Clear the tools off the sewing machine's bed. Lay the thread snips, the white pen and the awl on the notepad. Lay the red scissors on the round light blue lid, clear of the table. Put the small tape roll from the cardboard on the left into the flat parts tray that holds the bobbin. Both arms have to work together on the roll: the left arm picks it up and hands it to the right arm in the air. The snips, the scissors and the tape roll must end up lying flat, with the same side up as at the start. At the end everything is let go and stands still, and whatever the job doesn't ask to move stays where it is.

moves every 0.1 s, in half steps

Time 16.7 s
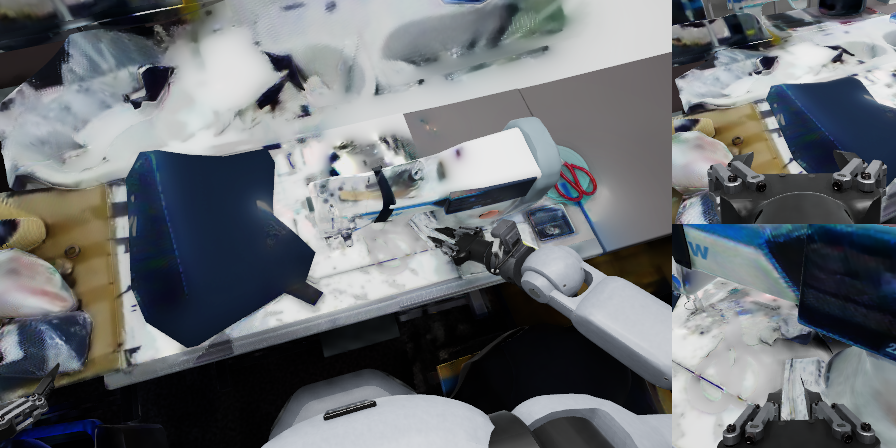C568 R555735339450571550570500571026e648648237 L380680263505557582600504491090e427650129

R499504498
hold
hold
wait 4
R488508513500500500490
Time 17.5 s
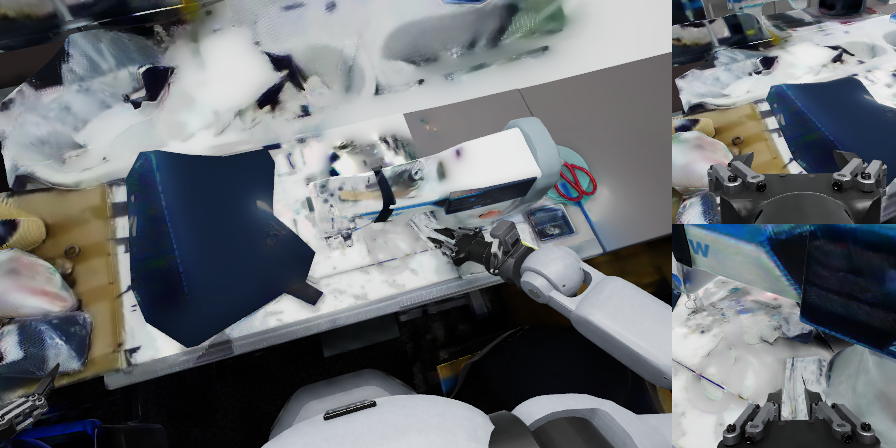C568 R554736339450571550570500571025e648648238 L380680263505557582600504491090e427650129

R475516528500502500490
R483518524501502498493
R491520510
R499520504
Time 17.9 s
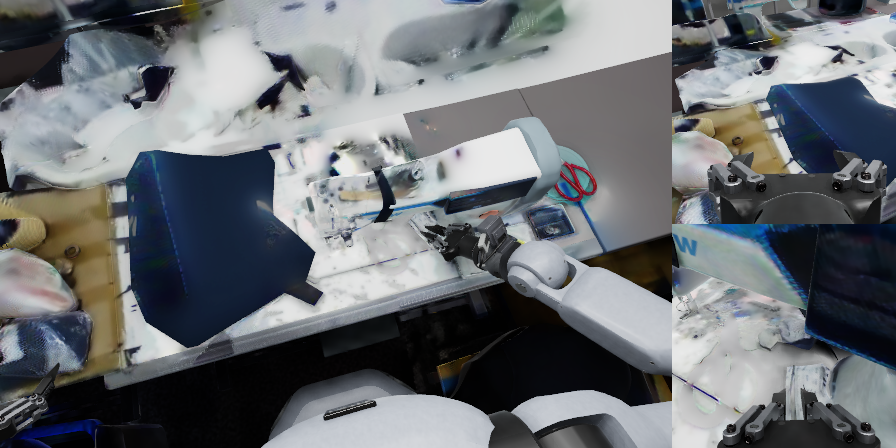C568 R551739342451571550571499570017e647650244 L380680263505557582600504491090e427650129

R502518501
R502510501
R500504500
hold
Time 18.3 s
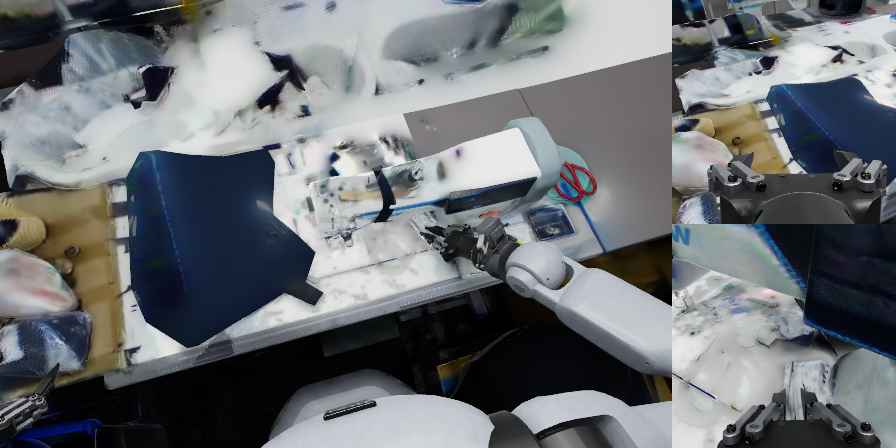C568 R551740343451571550571499570017e647651244 L380680263505557582600504491090e427650129

hold
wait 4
R500502500500500500483
R500502500500500500483
R501502498500500500491
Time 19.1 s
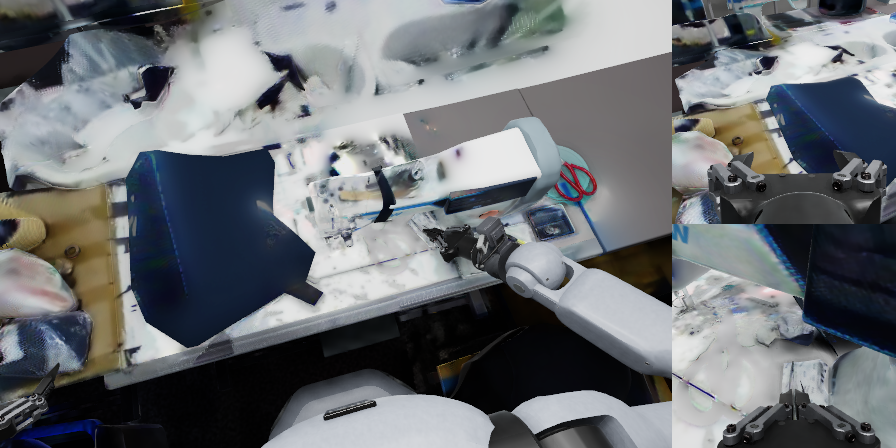C568 R551741343451571550571499570004e647651244 L380680263505557582600504491090e427650129

hold
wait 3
R501486496
R502472492
R528466481502494501498
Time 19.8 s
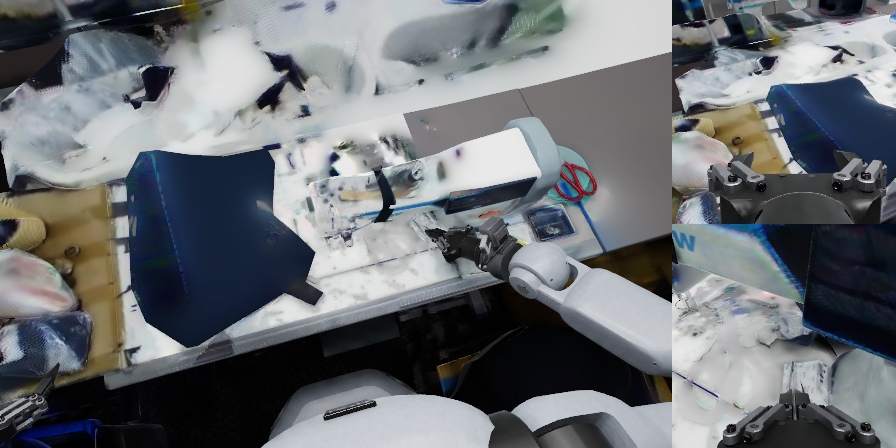C568 R552739342451572550571500570004e647648244 L380680263505557582600504491090e427650129

R533476480502492501498
R557478469498490499498
R593480460500486500498
R628490460502484501498
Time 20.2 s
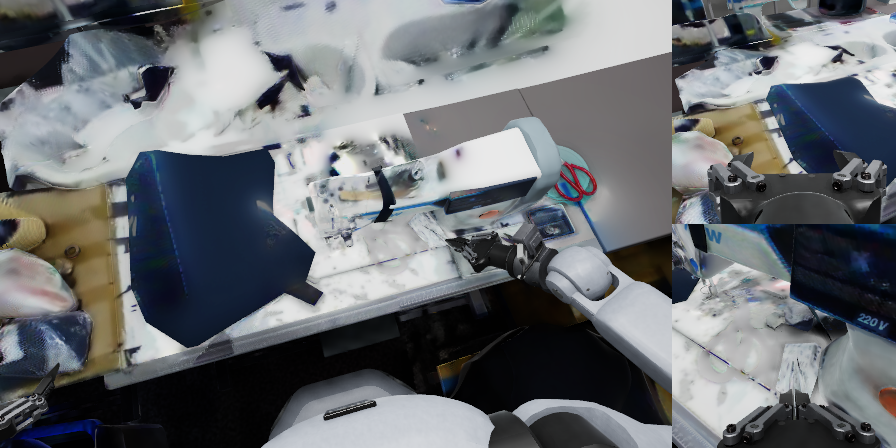C568 R562734334446571545564500577004e648645229 L380680263505557582600504491090e427650129

R642500477501482498498
R646500491501480498498
R628514504501484498498
R612534508501488498498
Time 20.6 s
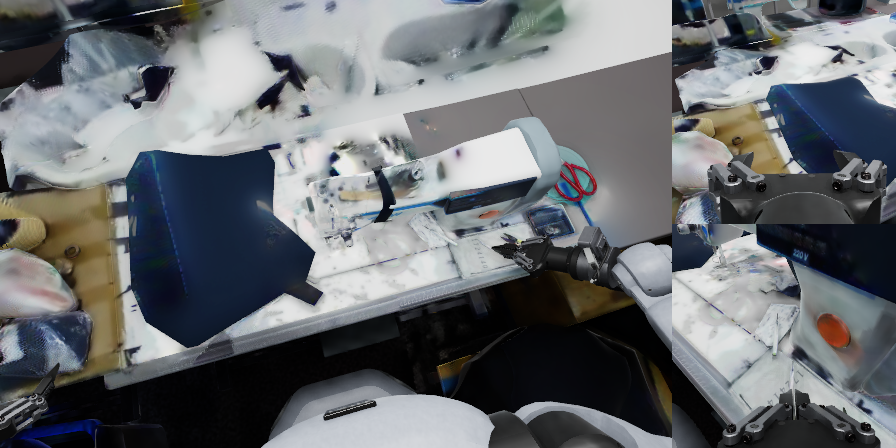C568 R590735330439571535550500587004e648642222 L380680263505557582600504491090e427650129

R561536505501492498498
R527534506
R501518502
R499504502
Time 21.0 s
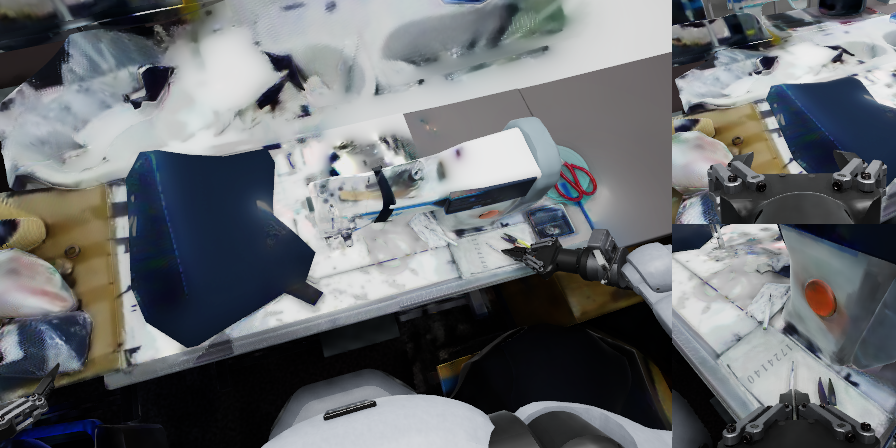C568 R595741330439571534548500588004e649642226 L380680263505557582600504491090e427650129

R499498504
R499498504
R499498504
R499498504
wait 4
R500498500500500500515
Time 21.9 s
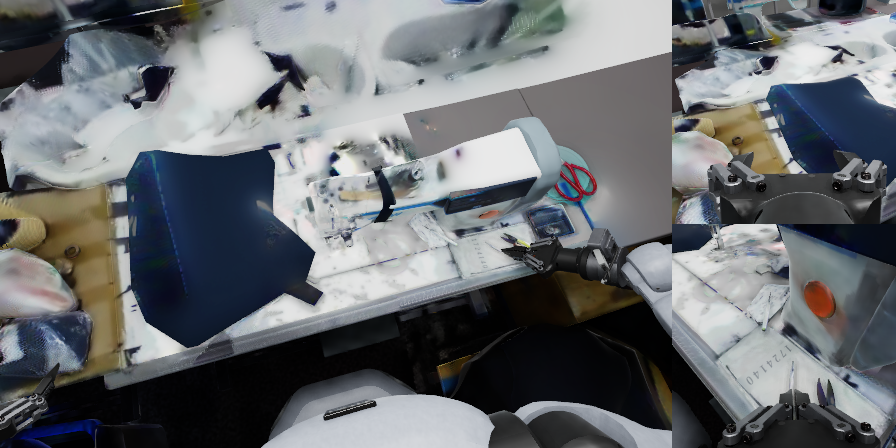C568 R595740330439571534548499588004e649642226 L380680263505557582600504491090e427650129

R500498500500500500515
R498486499500500500513
R498474501
R458468509503504497500
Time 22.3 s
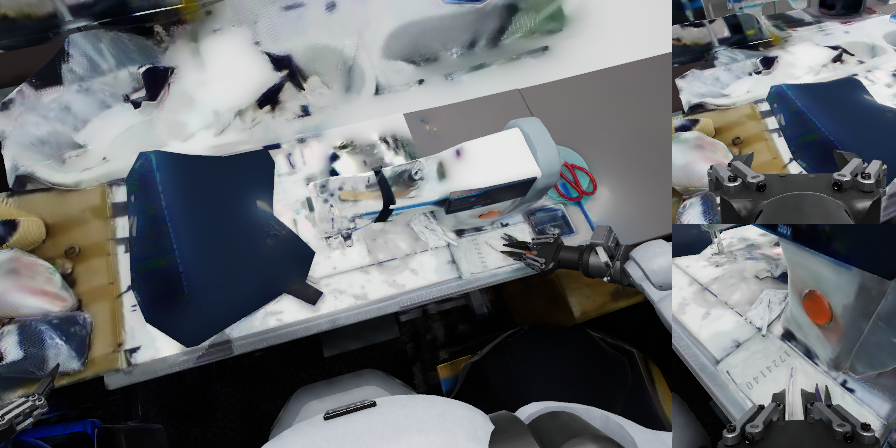C568 R594737331440572535549499587018e649642225 L380680263505557582600504491090e427650129

R423470515507506496500
R378478519511504497500
R366494524512506493500
R378500510508502494500
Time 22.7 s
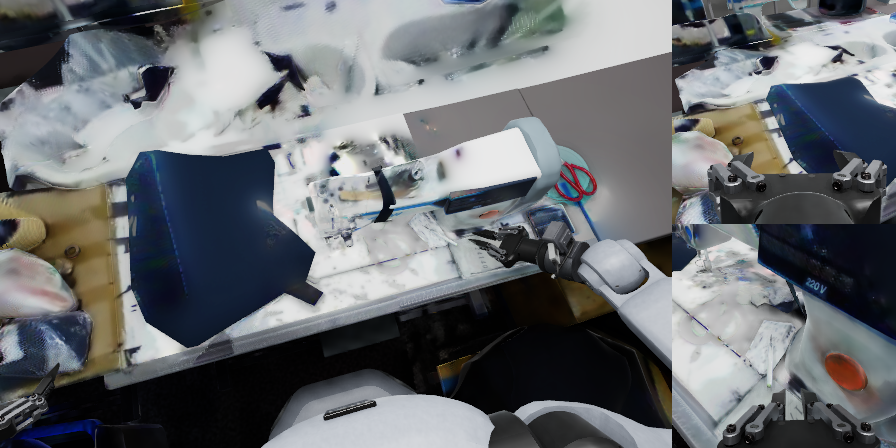C568 R577735337445571544554490583018e649642227 L380680263505557582600504491090e427650129

R405502504505502497500
R452504501
R479502492
R499502496
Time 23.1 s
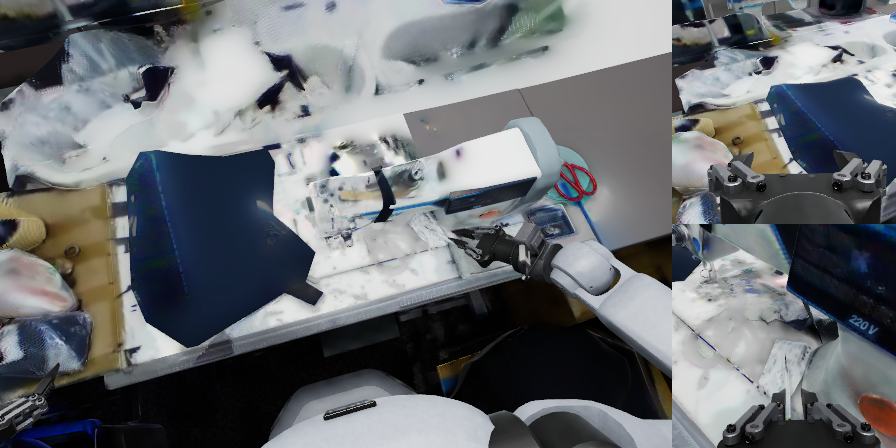C568 R565735338447571546555487583018e649641234 L380680263505557582600504491090e427650129

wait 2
R484508504500498500500
R471516513
R476520510
R493522504
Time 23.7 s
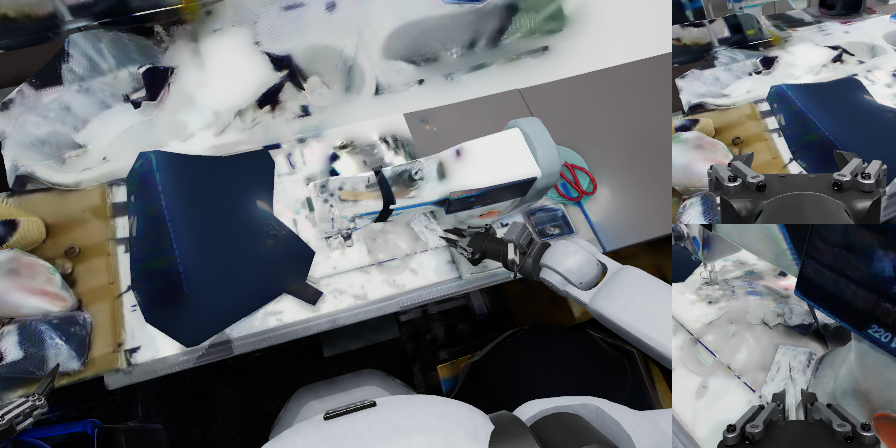C568 R561738339446570546554487583018e649638242 L380680263505557582600504491090e427650129

R500520500
R501516502
R502510501
R502504501
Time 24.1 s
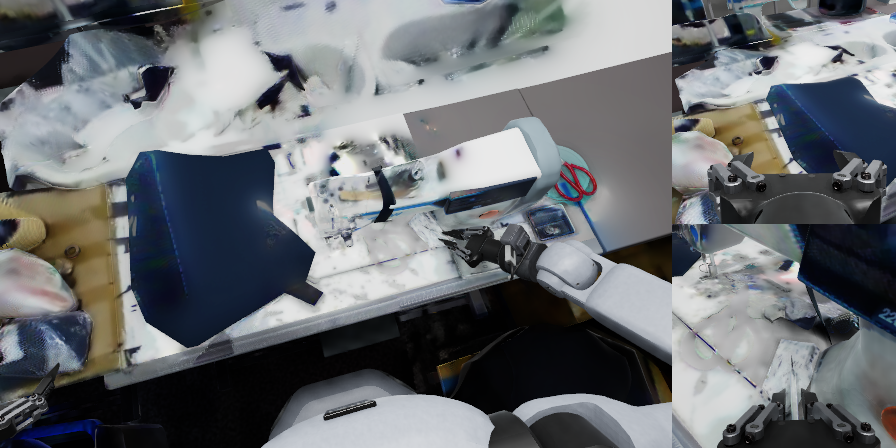C568 R561740339446571546554488583018e649636245 L380680263505557582600504491090e427650129

hold
hold
R501500502500500500482
R501500502500500500482
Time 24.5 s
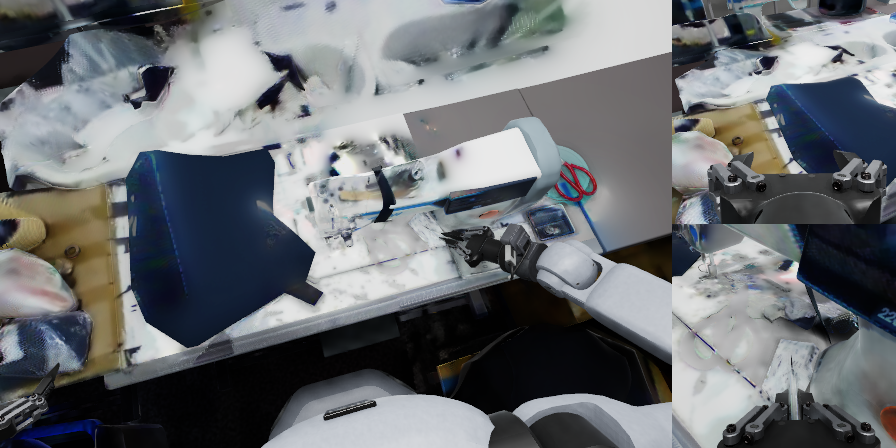C568 R561740339446571546554488583009e649636245 L380680263505557582600504491090e427650129

R502500501500500500490
R500500500500500500495
R500500500500500500495
R500500500500500500494
R501490496
R502478492
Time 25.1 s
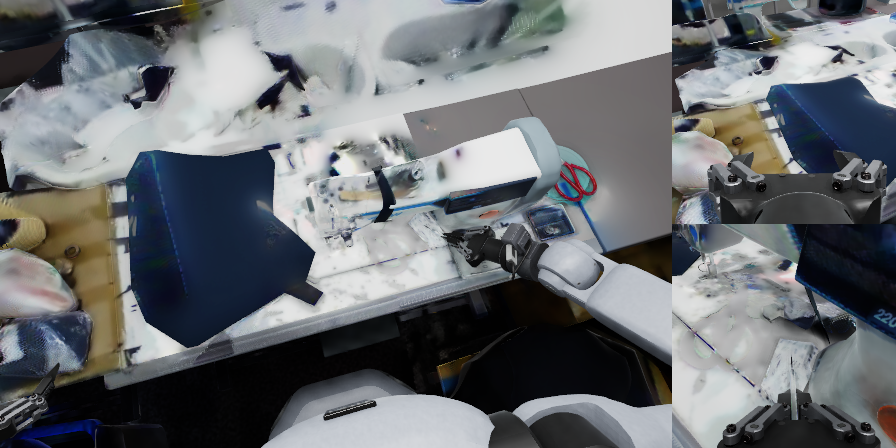C568 R562739339446571546554487583007e649638242 L380680263505557582600504491090e427650129

R527468479500498500495
R551462469502494501495
R586476462502496501495
R604488457500494500495
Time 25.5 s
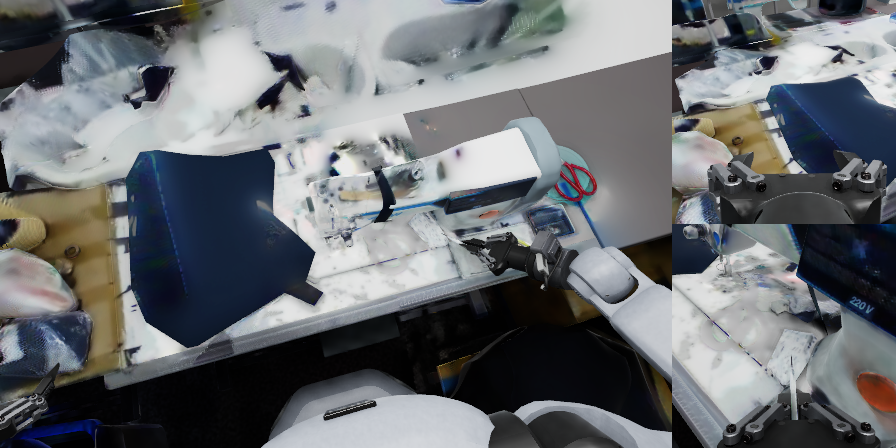C568 R573734331443570543549488586007e648643224 L380680263505557582600504491090e427650129

R598514464500496500494
R580530477
R542534485
R517532492
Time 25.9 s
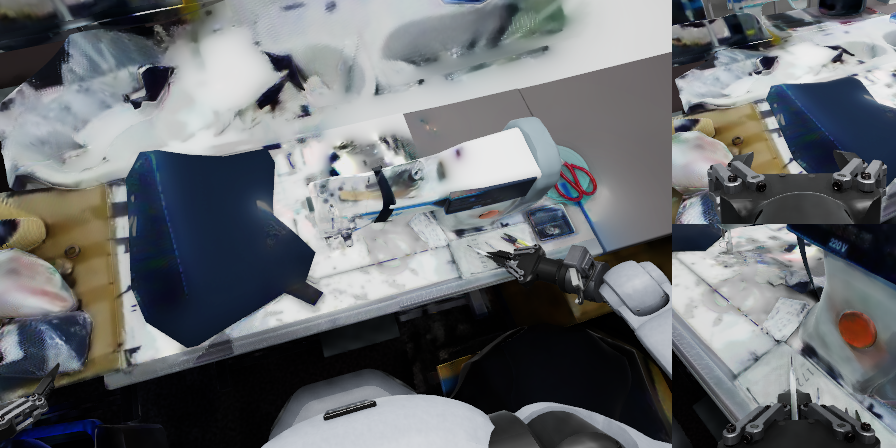C568 R585738327443570543549487586007e647643217 L380680263505557582600504491090e427650129

R501518498
R499506502
hold
hold
hold
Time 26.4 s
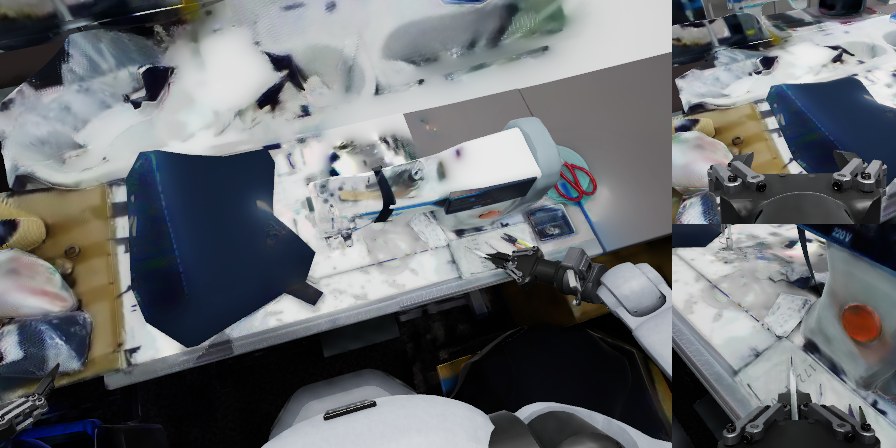C568 R585740327443570542549487586007e647643218 L380680263505557582600504491090e426650130

R500500500500498500514 L492516521494504500460
R500498500500498500512 L483532543487508500460
R500486500500500500510 L472556573479514502460e374432561
R500474500 L463572591472518502460e350414592
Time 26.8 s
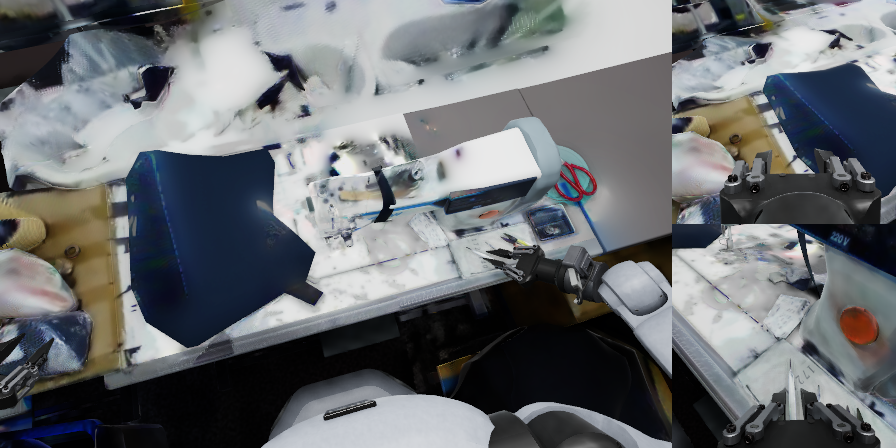C568 R585739327443570542548487587017e647643218 L377685272508563578599505486049e413645135

R461462491498496499500 L461584597468522503469
R426456483498494501500 L455584597469520506482
R384460477499490504500 L454582599469518506495
R367472472497488503500 L455580597469518506500
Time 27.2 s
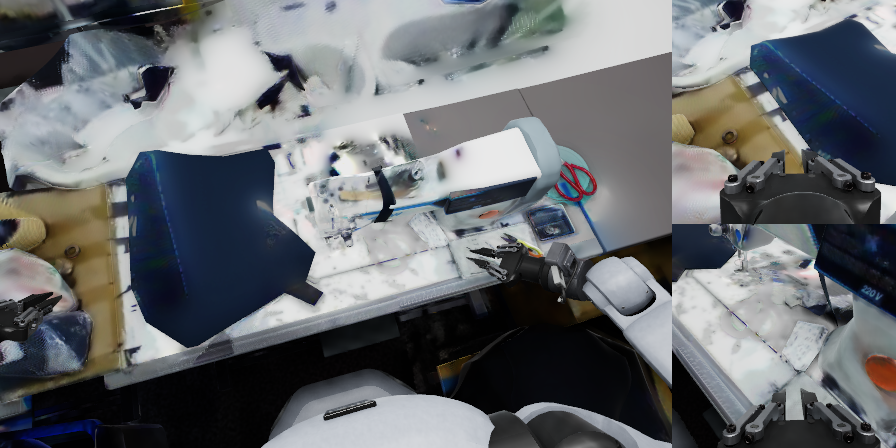C568 R570732325441571539545489588017e647642219 L368702295518580558595503468019e385632168

R352480465496486505500 L453580599471520508500
R354482466496486505500 L451580598472520511500
R355484462494486505500 L444582594471518513500
R357484463497486503500 L438584590471518514500
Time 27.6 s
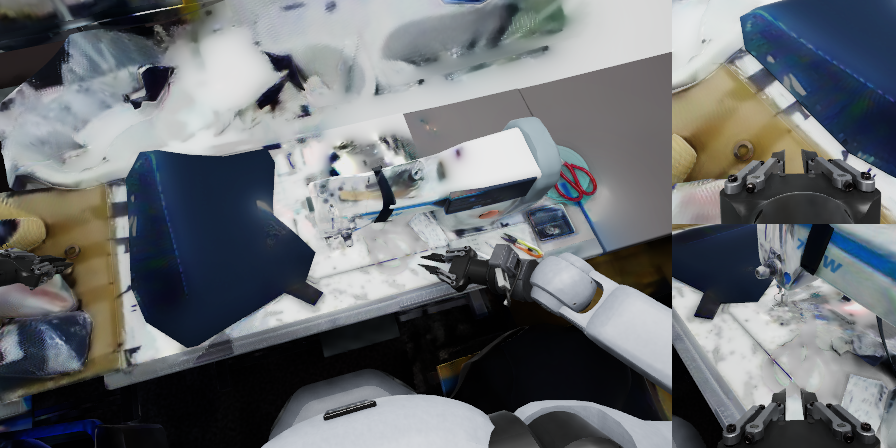C568 R542728320437570533539492592017e648637238 L360717316519591538588502453019e375628205

R357486461497486503500 L425586578471518514500
R358488457495486503500 L414588567472518517500
R362490458496486501500 L414572539479512515500
R363494454494484500500 L425554520484508512500
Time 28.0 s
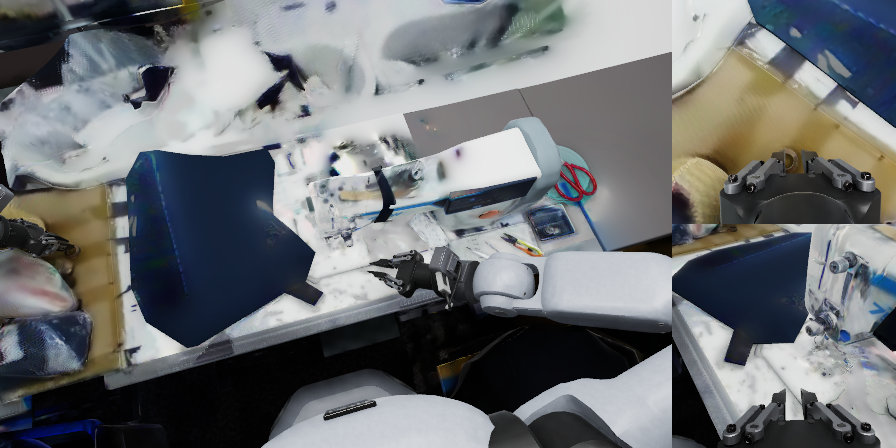C568 R514725314433569527533494594017e635619279 L347732328514597521580501440019e381631239

R359490455493484502500 L449528502491502508500
R359486461495486503500 L477512500
R359484461497488503500 L493502496
R361484468497488503500
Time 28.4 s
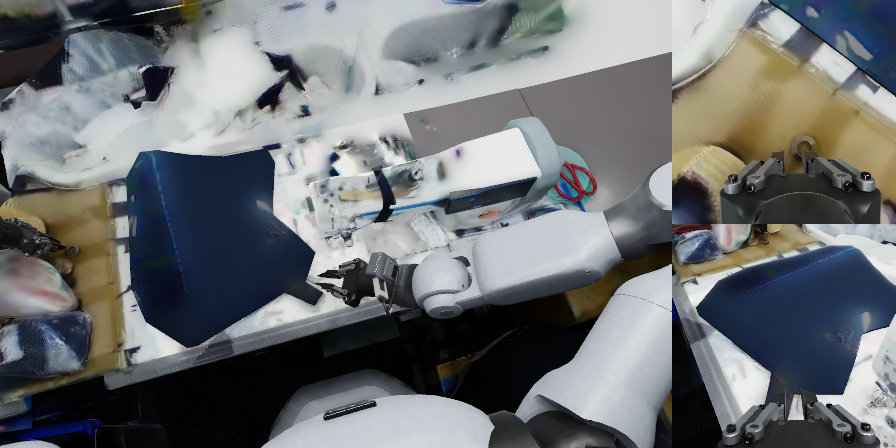C568 R486723307431570519525498597017e612617305 L342734329512598518580501440019e384634245

R389488474497490503500e412526560
R419492485499492504500e439524537
R460498493
R485498500
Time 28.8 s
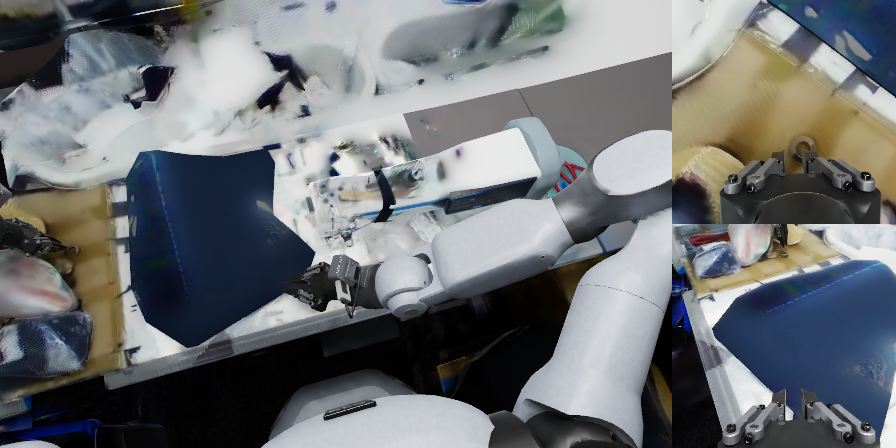C568 R472722304429569515520499598017e600620312 L343734329512598518580501440019e384634245

hold
hold
hold
L501510502
L505520506
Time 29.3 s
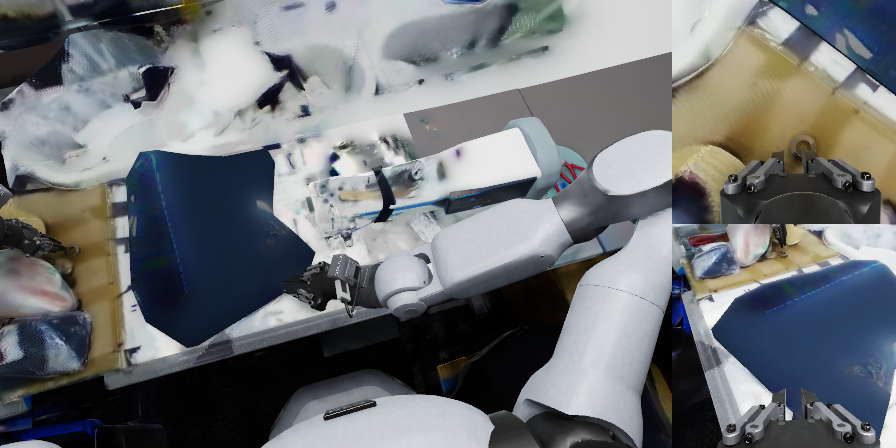C568 R472722304429568515520499598017e600620312 L342735328512598518580501440019e384634245

L506524508
L505520506
L501518504
L501518504
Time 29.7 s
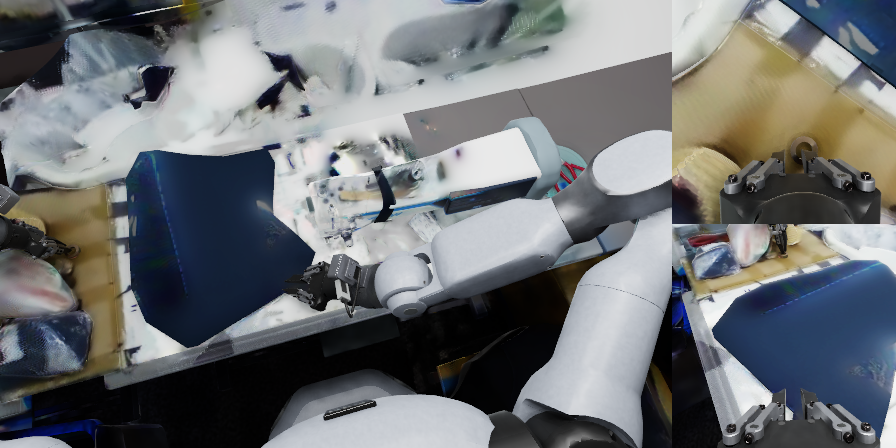C568 R472722304429568515520499598017e600620312 L343739329512598518580501440019e385637247

L503510505
L501504502
L501500504
L501500504
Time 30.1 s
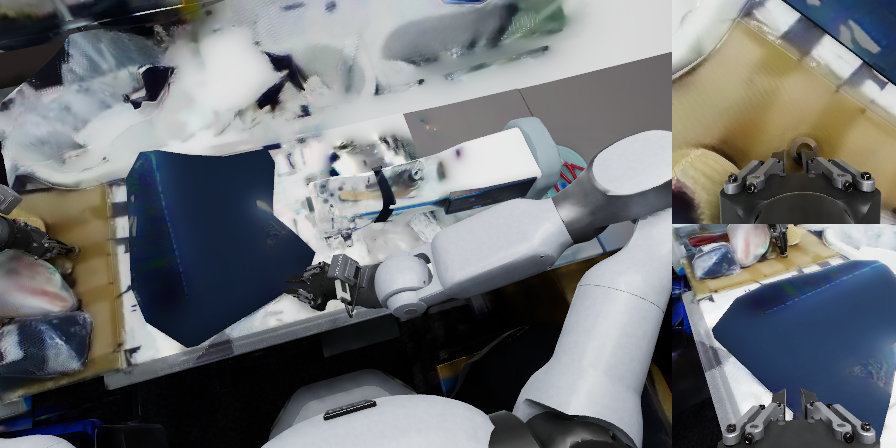C568 R472722304429568515520499598017e600620312 L343740329512598517580501440019e385637247

L503500505
L503500503
hold
hold
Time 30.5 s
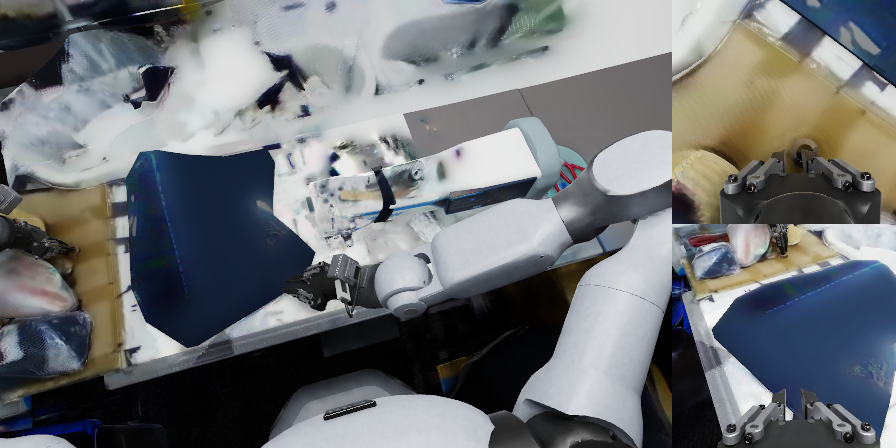C568 R472722304429568515520499598017e600620312 L343740329512598518580501440019e385637248

hold
hold
R500500500500500500529 L500500500500500500481
R500500500500500500529 L500500500500500500481
R500500500500500500521 L500500500500500500490
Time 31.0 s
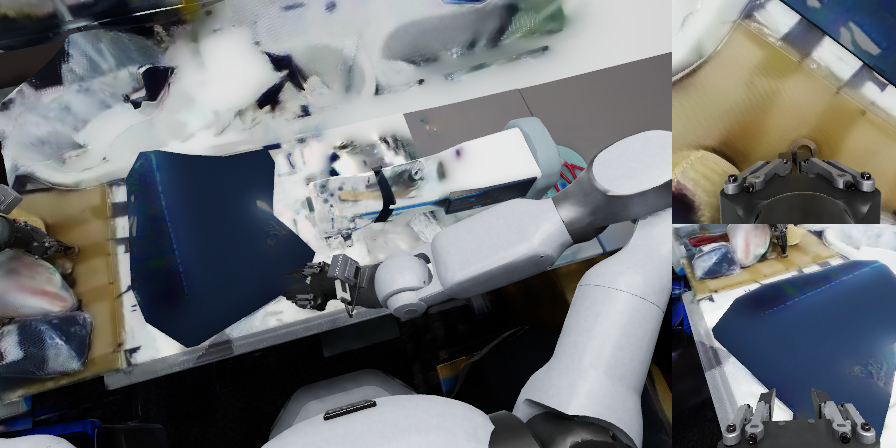C568 R472722304429568515520499598043e600620312 L343740329512598518580501440006e385637247

R500500500500500500505 L500502500500500500494
L502486501500500500494
L501470502500500500494
L530442496
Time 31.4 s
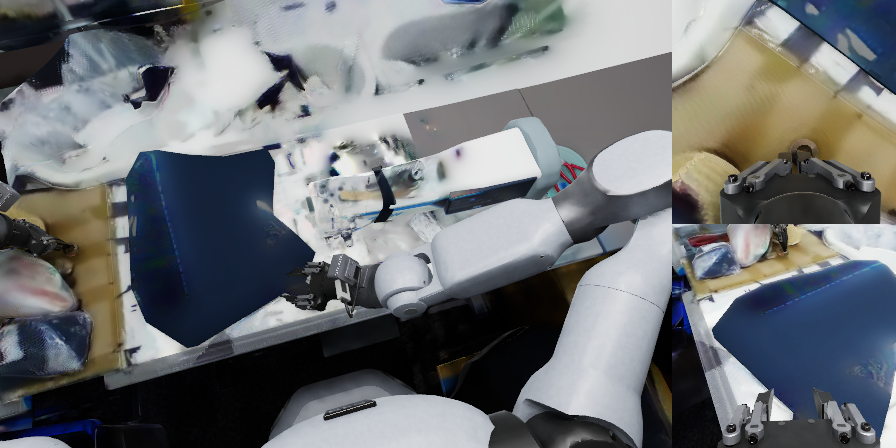C568 R472722304429568515520499598046e600620312 L344737329512598518581501441006e384635245

L560424488
L608432481e466428415
L640448478e473442419
L656474466498504499495
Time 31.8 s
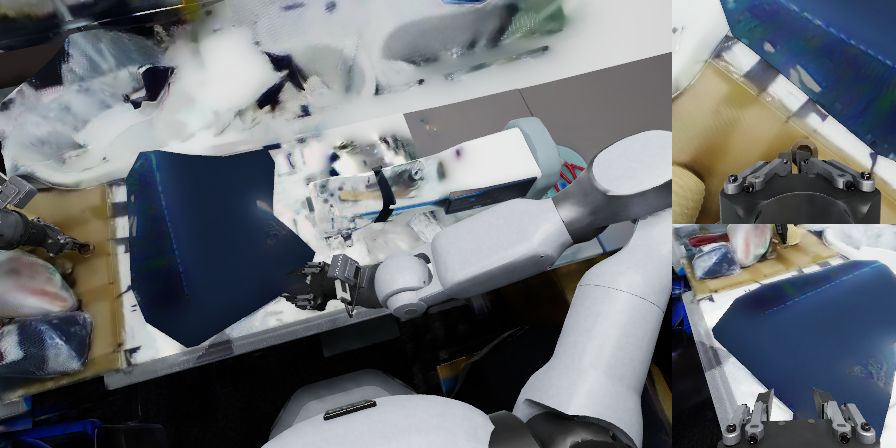C568 R472722304429568515520499598046e600620312 L364725325510598518582502442006e378622231

L658486471
L661494470
L658492471
L643496460e534378533
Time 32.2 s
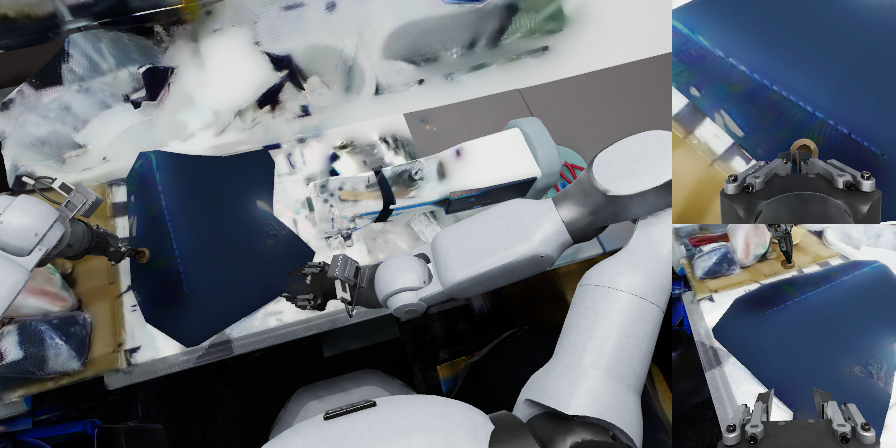C568 R472722304429568515520499598046e600620312 L396723321512597520582501443006e379611227

L638500457497502503495
L639502457
L645500459e537442544
L647500461e539454553
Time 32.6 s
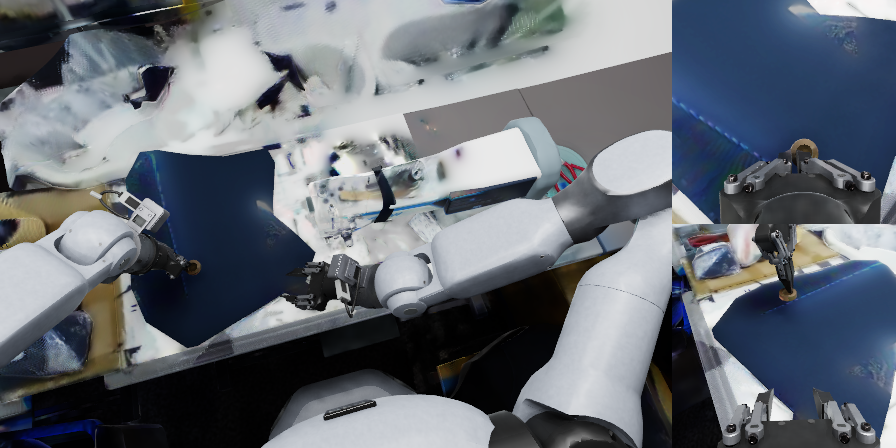C568 R472722304429568515520499598046e600620312 L421723315512597519582501443006e385597234

L645500465498502501495
L647498466
L650498464
L620500473e565460571
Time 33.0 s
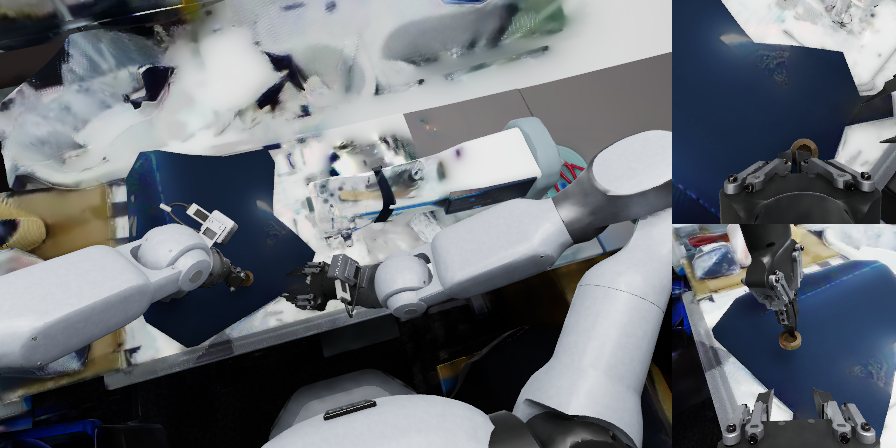C568 R472722304429568515520499598046e600620312 L453723308511598518583501444006e394593247

L590502478e571452562
L534500489
L508500494
hold
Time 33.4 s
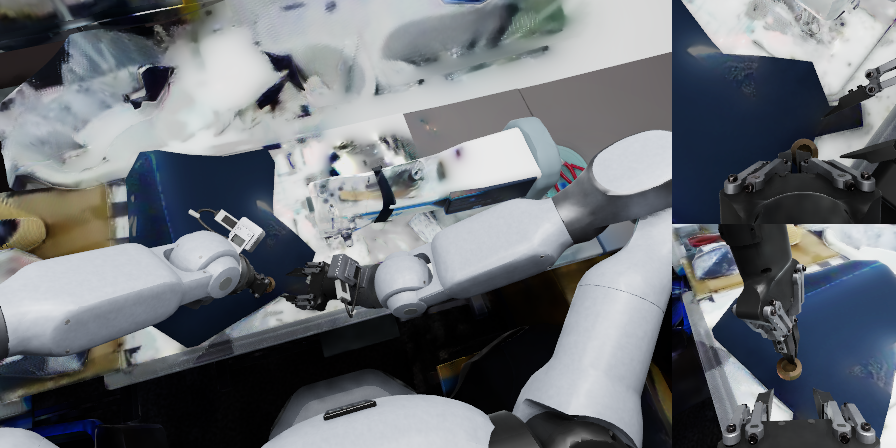C568 R472722304429568515520499598046e599620313 L461723306511598518582501443006e401588254

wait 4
R485502502
R469504506
R460506507
R462506508
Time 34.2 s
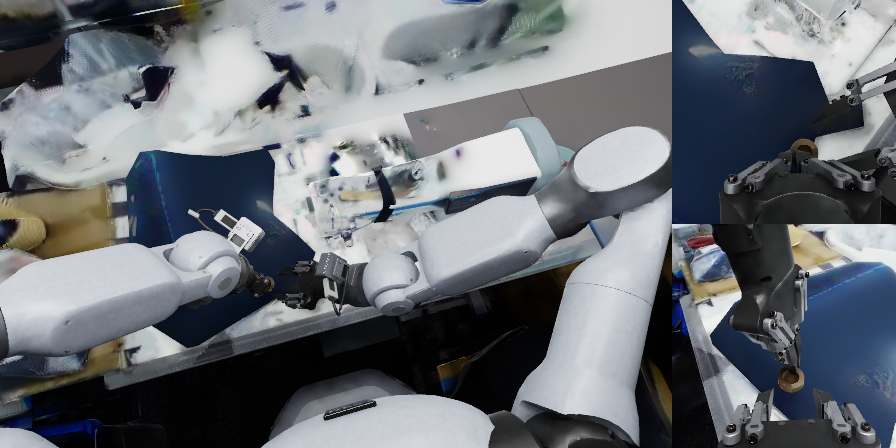C568 R466723305429568515520500598046e595622315 L460723306511598518582501443006e401587254

R471506506
R479504506
R491502504
hold
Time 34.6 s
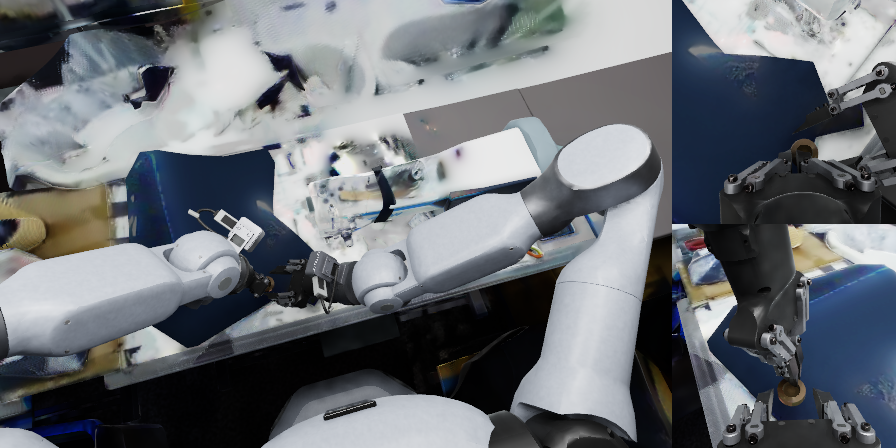C568 R463723305429568515520500598046e591623316 L460723306511598518582501443006e401587254

hold
hold
R500500500501500498460
R500500500500500500460
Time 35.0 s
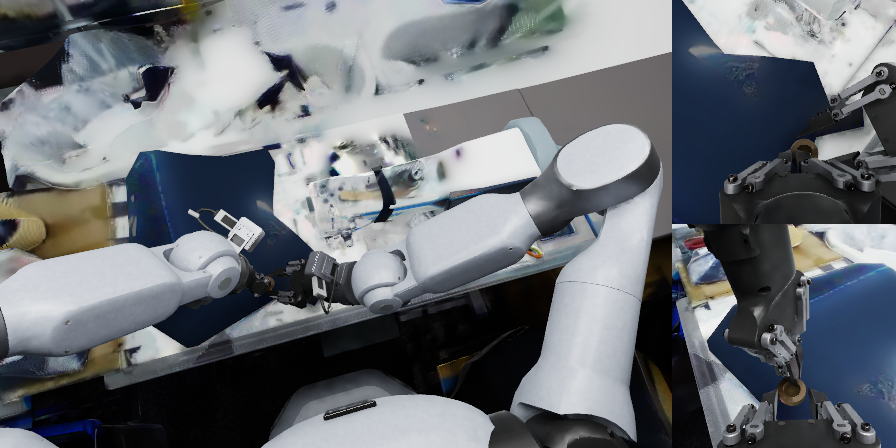C568 R463723305429569515520500598033e591623317 L460723306511598518582501443006e401587254

R500498500500500500465
R499500502500500500470
R499500502500500500470
R499500502500500500470
R501500502 L500500500500498500514
L500500500500498500512
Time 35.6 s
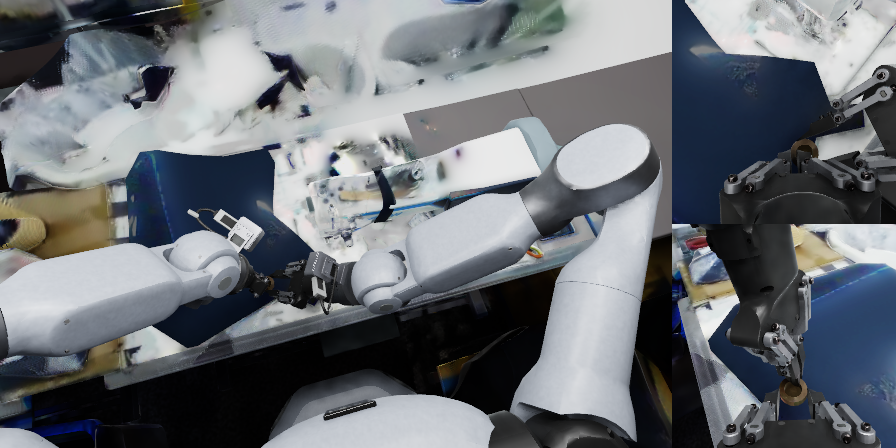C568 R463723305429569515520500598031e590623317 L460723306511598518582501443011e402586253

L499490498500500500509e531462501
L499480498e539446495
L471460485509500496500
L455450470515498490500
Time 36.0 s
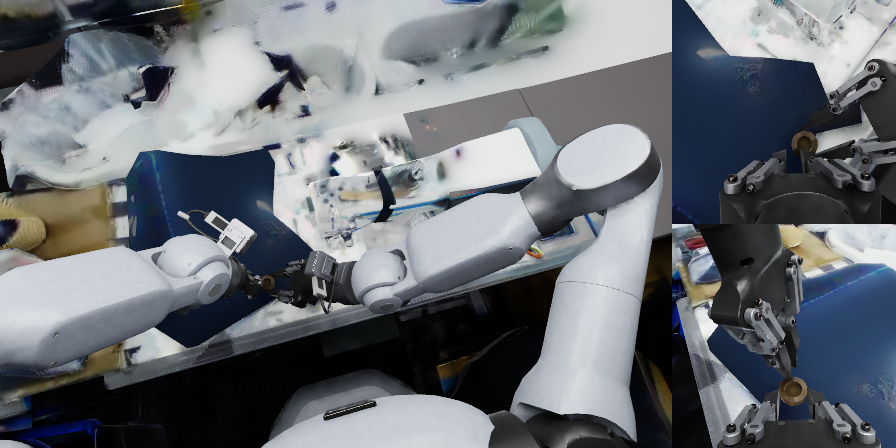C568 R463723305429569515520500598031e592622316 L457718304513597522582501443017e402581246

R528500504500506500490 L433452449522498483500e426486339
R557502510501512498490 L421456442529498479500e422508296
R603508511497518495490 L429470442522496481500
R629508515497522497490 L453478455517496486500
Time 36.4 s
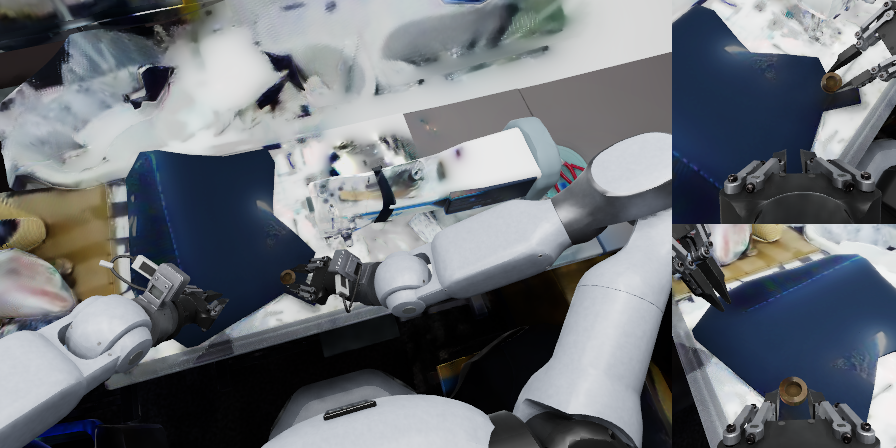C568 R478724310431569522530499595031e604622310 L444711294524590537582501442017e389582214

R644510519497526497490e635504414 L474486482510498493500
R644510515497528497490e635508395 L493496496
R644510515497528497490 L499498504e510484509
R642510514495526496490 L499498504e511482512
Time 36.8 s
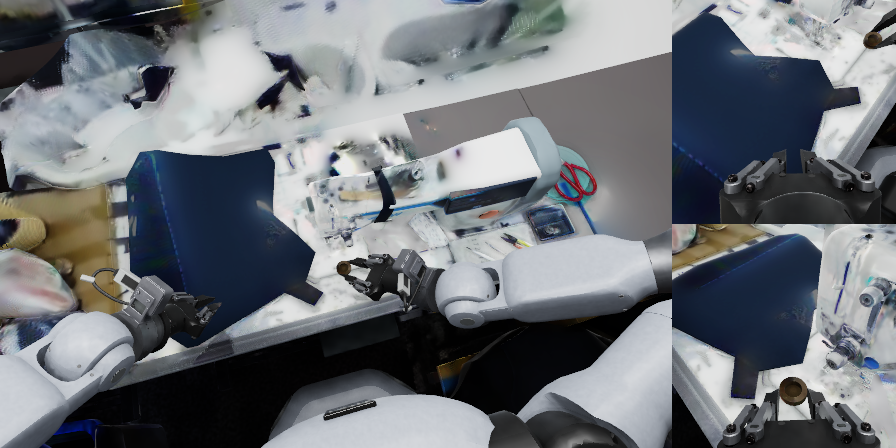C568 R507725315438571535548499588031e630623287 L442709292526588540582501443017e388583206

R643510517495526496490
R642508520497528497490
R642508520497528497490
R639506522496528499490
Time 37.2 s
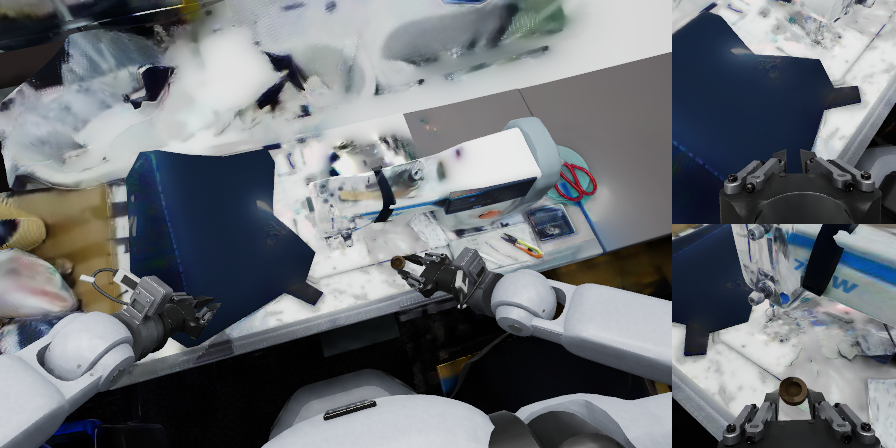C568 R533727318447573542561499579031e648631252 L442710292526588540582501443017e388582206

R642506529498530499490
R646504534499530498490e494518357
R647508530497528497490e488496397 Le506490508
R651510533497528495490 Le506490508
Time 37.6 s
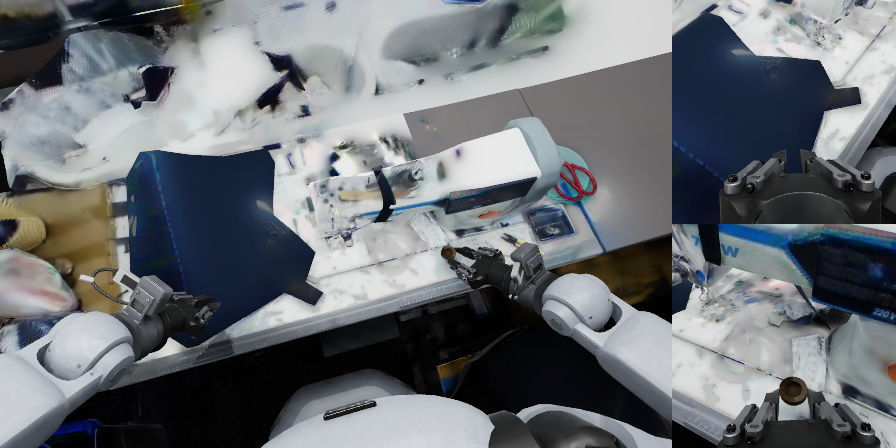C568 R565728325457574552577500564031e648638219 L442709292526588540582501443017e389581207

R650512537497530495490
R646510542497528497490
R645510546496528499490
R647510553497528497490e503488505
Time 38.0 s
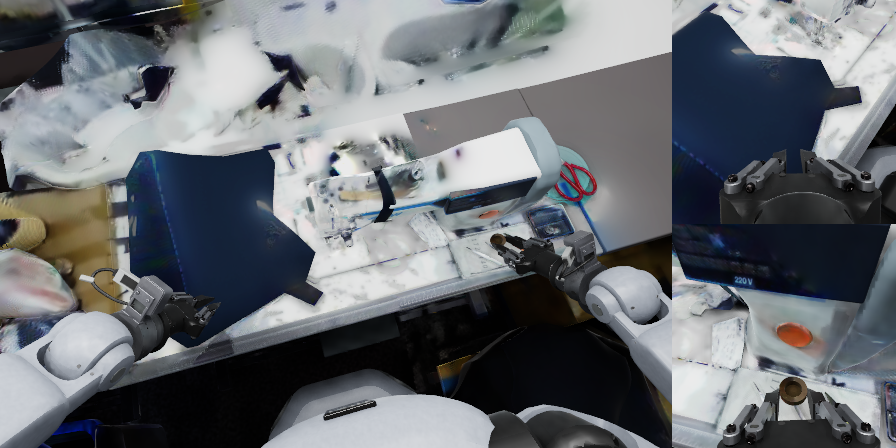C568 R594730334469576557588500547031e646639211 L441710292526588540582501443017e389581207

R641508558497528497490e508484523
R638510561497526497490
R629516558497524497490
R617520557497524497490
